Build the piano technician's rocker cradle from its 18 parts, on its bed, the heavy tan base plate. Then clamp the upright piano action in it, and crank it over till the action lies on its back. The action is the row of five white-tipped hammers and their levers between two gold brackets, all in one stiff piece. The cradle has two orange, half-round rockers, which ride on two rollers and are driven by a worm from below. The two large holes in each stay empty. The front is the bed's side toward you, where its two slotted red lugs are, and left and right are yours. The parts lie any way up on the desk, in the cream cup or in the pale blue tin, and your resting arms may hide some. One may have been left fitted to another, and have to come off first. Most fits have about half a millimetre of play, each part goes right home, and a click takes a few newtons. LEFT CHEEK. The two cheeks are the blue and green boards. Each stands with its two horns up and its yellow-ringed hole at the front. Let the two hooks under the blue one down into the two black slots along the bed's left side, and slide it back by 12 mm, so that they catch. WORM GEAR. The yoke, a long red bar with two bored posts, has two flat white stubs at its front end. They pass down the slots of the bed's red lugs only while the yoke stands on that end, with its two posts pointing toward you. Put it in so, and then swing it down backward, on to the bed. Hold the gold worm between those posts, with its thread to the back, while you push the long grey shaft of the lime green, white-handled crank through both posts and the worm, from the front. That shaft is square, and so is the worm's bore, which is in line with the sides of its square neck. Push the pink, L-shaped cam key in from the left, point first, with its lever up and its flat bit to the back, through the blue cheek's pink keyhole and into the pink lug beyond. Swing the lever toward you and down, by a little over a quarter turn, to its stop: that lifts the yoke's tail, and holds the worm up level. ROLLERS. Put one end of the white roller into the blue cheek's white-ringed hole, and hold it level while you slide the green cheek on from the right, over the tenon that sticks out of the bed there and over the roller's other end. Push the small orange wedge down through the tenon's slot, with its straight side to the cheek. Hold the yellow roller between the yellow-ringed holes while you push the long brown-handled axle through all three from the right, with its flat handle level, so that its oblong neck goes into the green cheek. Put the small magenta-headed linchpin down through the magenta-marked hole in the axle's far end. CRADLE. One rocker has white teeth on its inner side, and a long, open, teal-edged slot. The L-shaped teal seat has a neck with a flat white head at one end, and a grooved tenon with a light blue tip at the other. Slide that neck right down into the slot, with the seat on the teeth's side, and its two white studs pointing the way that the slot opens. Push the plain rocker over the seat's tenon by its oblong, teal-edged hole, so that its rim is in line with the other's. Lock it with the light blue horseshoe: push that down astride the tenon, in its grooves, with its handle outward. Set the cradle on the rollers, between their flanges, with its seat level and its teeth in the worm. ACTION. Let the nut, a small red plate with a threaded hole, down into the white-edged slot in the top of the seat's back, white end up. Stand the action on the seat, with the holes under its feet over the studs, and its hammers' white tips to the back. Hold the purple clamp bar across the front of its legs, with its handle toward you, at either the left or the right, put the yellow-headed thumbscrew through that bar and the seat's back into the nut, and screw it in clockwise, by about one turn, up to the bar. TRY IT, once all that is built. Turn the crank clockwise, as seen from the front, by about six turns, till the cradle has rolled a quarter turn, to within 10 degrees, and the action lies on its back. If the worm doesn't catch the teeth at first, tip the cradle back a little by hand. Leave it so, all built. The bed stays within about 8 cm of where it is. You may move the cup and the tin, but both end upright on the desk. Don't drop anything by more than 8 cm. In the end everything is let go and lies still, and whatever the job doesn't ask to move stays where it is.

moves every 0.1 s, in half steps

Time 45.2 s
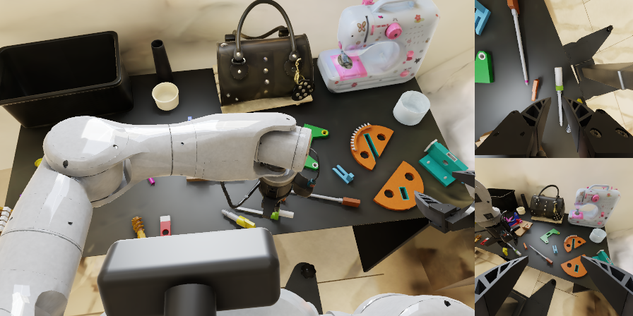C559 R591646321463559572590502544089e594613200 L524700333505600500473501404029e448613315

L525500477496486498500e530454506
L504494504502494502500e518462505
L497492514
L502494506
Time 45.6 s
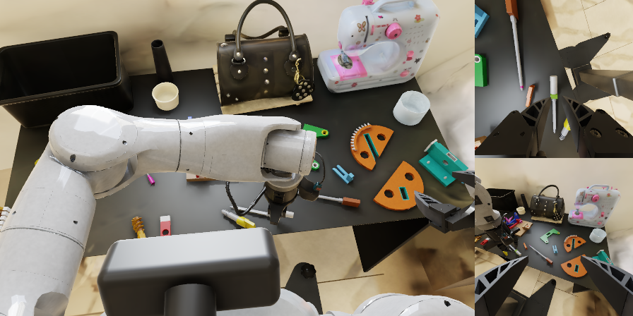C559 R591646321463559572590502544089e594613200 L526700332505600499477500403029e451608315

L502496506
L502496506
L502496504
hold
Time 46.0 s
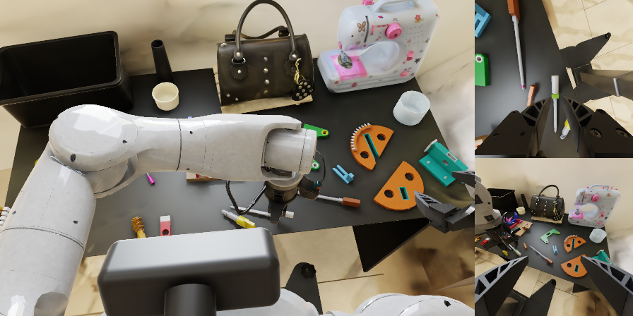C559 R591646321463559572590502544089e594613200 L526700332505600499477500403029e451608315

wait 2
L500508500
L500514500
L500530500
L502540500
